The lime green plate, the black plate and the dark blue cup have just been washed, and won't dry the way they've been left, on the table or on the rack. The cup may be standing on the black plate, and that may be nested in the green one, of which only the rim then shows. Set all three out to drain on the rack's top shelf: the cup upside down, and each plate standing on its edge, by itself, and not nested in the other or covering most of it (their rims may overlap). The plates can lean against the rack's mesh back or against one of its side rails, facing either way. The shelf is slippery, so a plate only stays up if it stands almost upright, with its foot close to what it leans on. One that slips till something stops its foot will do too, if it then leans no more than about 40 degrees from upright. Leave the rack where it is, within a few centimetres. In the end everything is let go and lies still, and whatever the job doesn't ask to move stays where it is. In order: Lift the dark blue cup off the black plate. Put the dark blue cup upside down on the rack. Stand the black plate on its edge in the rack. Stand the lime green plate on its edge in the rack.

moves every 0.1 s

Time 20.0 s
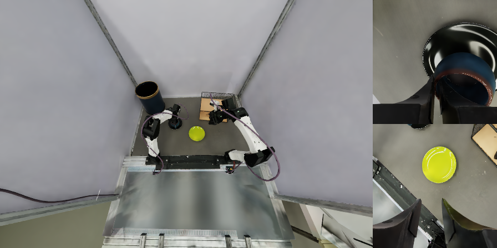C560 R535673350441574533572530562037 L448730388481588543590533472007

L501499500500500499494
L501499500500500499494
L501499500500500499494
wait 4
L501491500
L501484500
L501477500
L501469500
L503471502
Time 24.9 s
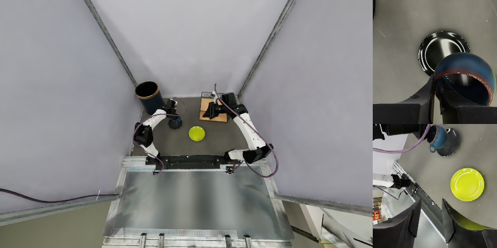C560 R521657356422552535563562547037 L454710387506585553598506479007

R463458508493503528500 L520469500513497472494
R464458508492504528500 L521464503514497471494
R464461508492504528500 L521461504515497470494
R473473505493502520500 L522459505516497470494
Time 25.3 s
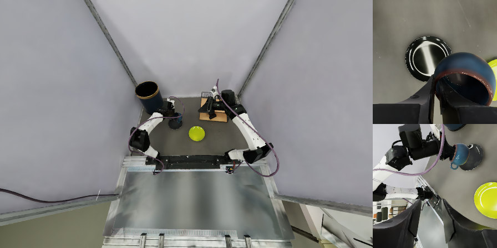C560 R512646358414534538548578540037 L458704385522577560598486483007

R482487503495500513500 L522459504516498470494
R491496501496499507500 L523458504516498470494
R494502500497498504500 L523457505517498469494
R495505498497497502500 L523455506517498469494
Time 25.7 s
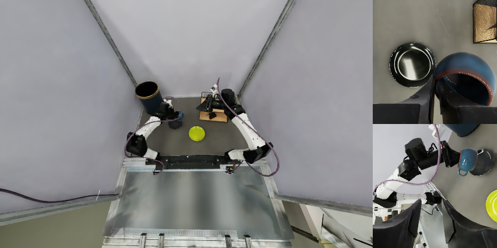C560 R510642359412528539543582538037 L463698385535564568593465485007

R495507498498497502500 L523453506518498468494
R496507498498498501500 L523450506519498468494
R497506498 L522448506520498468494
R498501499 L521445505520498468494
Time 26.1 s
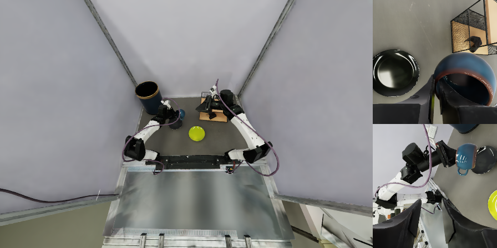C560 R509644359411528537541583536037 L467694385544551574584448486007

L522443505521499468494
L523441503521499468494
L522440502521499468494
L523439499522499468494
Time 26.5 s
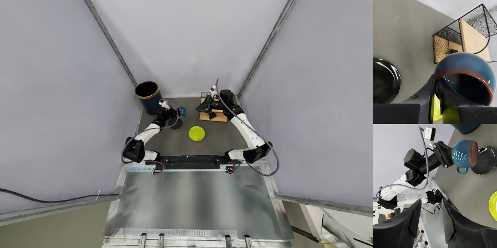C560 R509644359411527536541583537037 L472686386550530581569430484007

L522437498523499468494
L519436498523498468494
L516434499523496468494
L513435499523495467494
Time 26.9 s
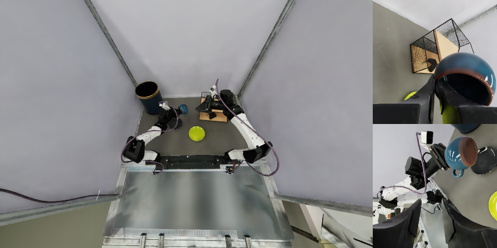C560 R509644359411527536541583537037 L478678385554510584553419476007

L512440499522495467494
L509447498519495469494
L506450497518495472494
L503450496517495474494
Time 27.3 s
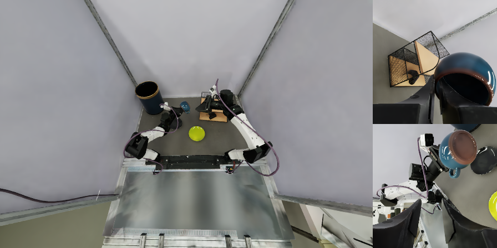C560 R509644359411527536541583537037 L484669386550487586534412468007

L499455495515496480494
L497461494514497482494
L496465494512497484494
L498467494512497484494
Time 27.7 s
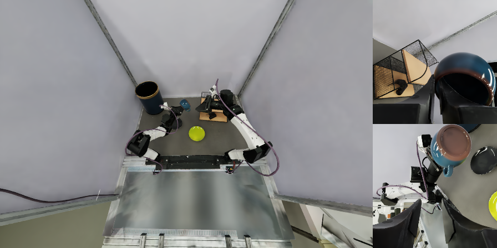C560 R509644359411527536541583537037 L484664387545476586524411462007

L500470493511498484494
L500469492511498484494
L498469492511498486494
L496470493510498488494
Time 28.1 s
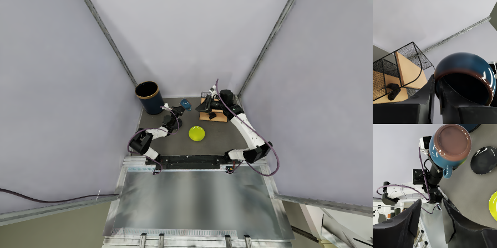C560 R509644359411527536541583537037 L486662386542470586518410460007

L494472493509498490494
L494474494508499491494
L495477493508499492494
L496478493508500493494
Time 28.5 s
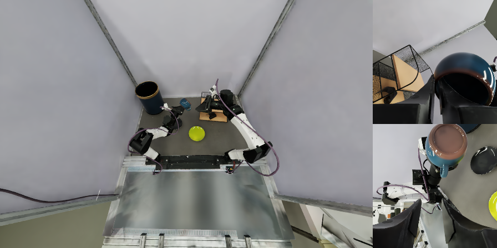C560 R509644359411527536541583537037 L485660386540467585515411458007

L497480494507500494494
L497485495505500496494
L498490497503500497494
L499495498
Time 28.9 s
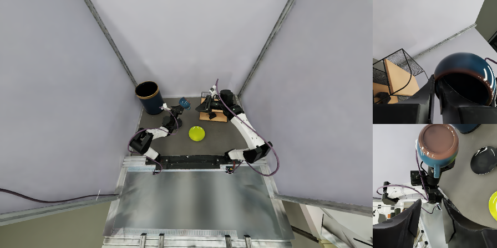C560 R509644359411527536541583537037 L485656385538461584512412454007

L500497499
hold
hold
hold
R488504506500501499500
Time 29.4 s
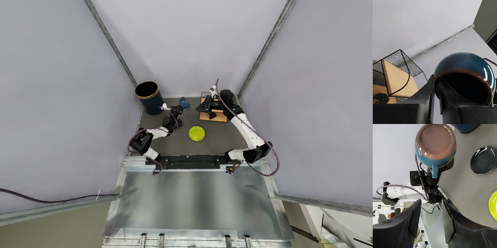C560 R509644359411528536541583537037 L485655385538460583511412453007

R477508510
R471510514499502499500
R473506518
R479499518502504501500
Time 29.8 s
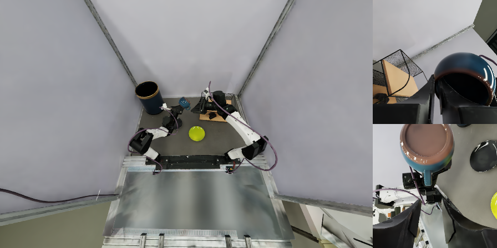C560 R501651361412533534544583533037 L485655385538460583511412453007

R484491516504504502500
R487486513505503503500
R489484512506502504500
R490484511506502504500
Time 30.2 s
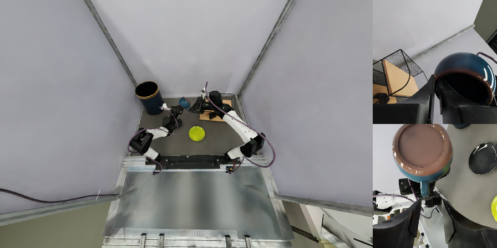C560 R497652363413535535546583532037 L485655385538460583511412453007

R490485511505502504500
R489485510505501504500
R489485510505501504500
R491485509505501504500 L500498499
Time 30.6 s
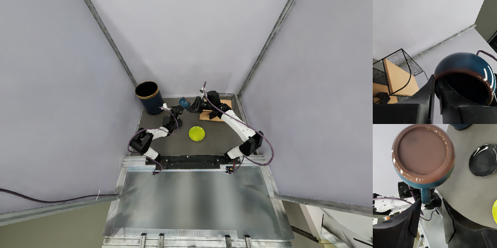C560 R494653365413535536546583532037 L485656385538461584511412454007

R493484507505501504500 L500498499
R496483506505501504500 L499498499
R497482505505501504500 L499498499
R498482505505501504500 L499498500
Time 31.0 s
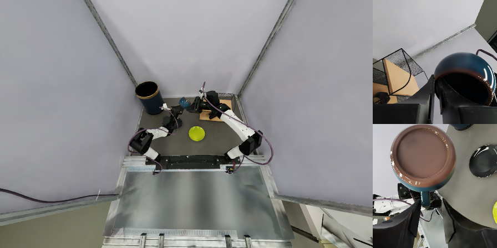C560 R493654365413534536546583532037 L485656385538461584511412454007

R498482505505501504500 L499498500
R498484504504500504500 L499498500
R498490503503500503500 L499498500
R499497502 L499498500
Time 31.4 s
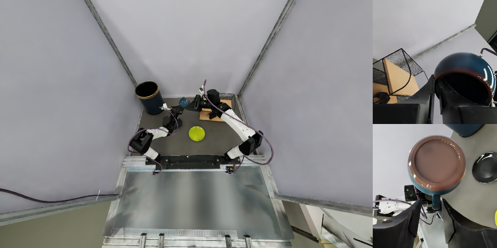C560 R493649366412530538543583535037 L485656385538461584511412454007

L499498500
R500503500 L499498500
R501504500 L499498500
R501503500
R501503500
R501503500
R501503500
R501503500
R501503500
R501503500
R500503499
R500503499
R500503499
R501503500
R500503499
R500503499
R500503499
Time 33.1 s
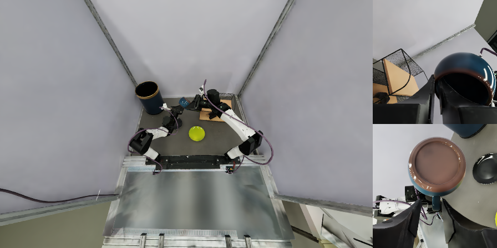C560 R493649366412529538543583536037 L485655385538461584511412454007

R501502500
hold
hold
hold
R501503500499500500488
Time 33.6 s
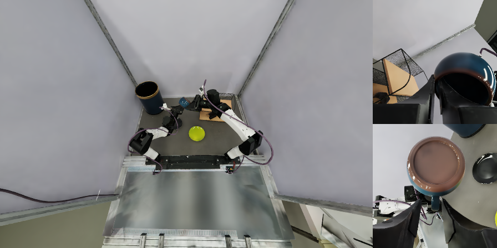C560 R493649366412529538543583535037 L485655385538461584511412454007

R502506501499500500488
R502506501500500500491
R502502501500500500474
R501497501502500501475
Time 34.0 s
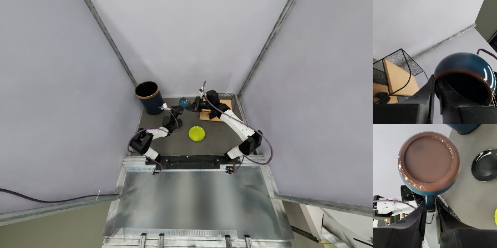C560 R493652366412531536543584534014 L485656385539461584512412454007

R501495501502500501485
R502496503502501500489
R502496502502501500489
R502496503502501500489
R502496502
R502496502
R502496502
R502496502
R502496501
R502496501
R502496501
R502496501
R501497501
R501497501
R501497501
R501497501
R501497501
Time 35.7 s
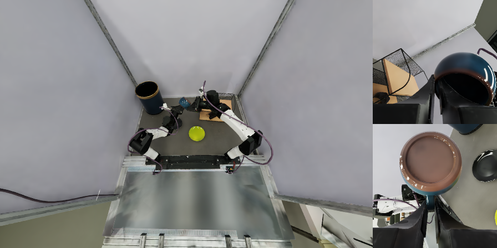C560 R493651366412530536543583535012 L485655385539461583511412454007

R501498501
R501499501
R501499501
R501499501
R501499501
R501499501
R501499501
R501499501
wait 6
L500501500500500500526
L500501500500500500526
L500502500500500501522
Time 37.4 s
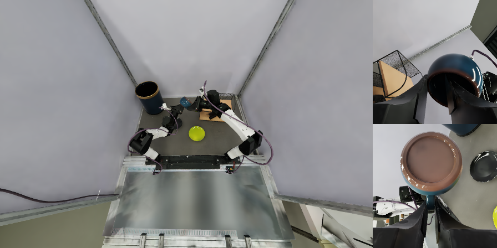C560 R494652367413531538544583534012 L485653384538458583509413452031

R497497497 L502508502498499503500
R496497496 L502508502498499504500
R496497496 L502508502498499503500
R496497496 L501508502498499503500
R496498496 L501508502498500503500
R496498497 L501507502498500503500
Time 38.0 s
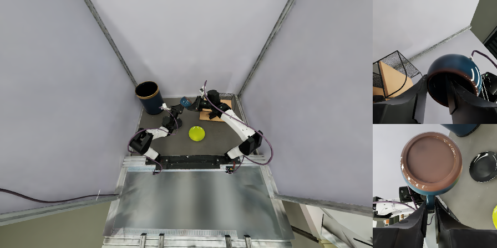C560 R494652367413531538545583534012 L484653384537458583509413452032

R497498498 L502507502498500503500
R497498498 L502507501498500503500
R497498498 L502507502498500502500
R498498498 L501507502
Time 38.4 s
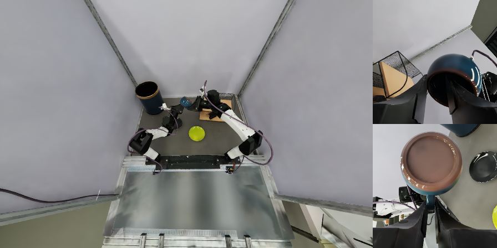C560 R494652367413531538545583534012 L484653384537458583510413451032

R498498498 L502507502
R498498498 L502507502
R498498499 L501507502
R498498499 L501506502
R498498499 L501506501
R498498499 L502505501
R498498499 L501504501
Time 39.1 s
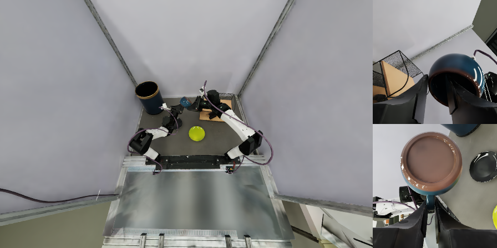C560 R494652367413531538545583534012 L485654384538459583511413452032

R499498500 L500504501
L500504501
L501503500
L501503500
